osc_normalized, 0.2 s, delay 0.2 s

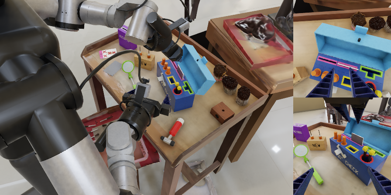R 366 -87 129, 83 50 -23, 52 -86 0, 103. L 526 -42 171, 61 -5 -79, -7 -100 1, 31. Camera -23 -537 853, 39 48 -79, 78 -63 0

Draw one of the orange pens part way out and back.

[0.000, 0.000, 0.000, 0.000, 0.000, 0.000, -1.00, -0.056, 0.030, -0.081, 0.005, -0.004, -0.007, 0.60]
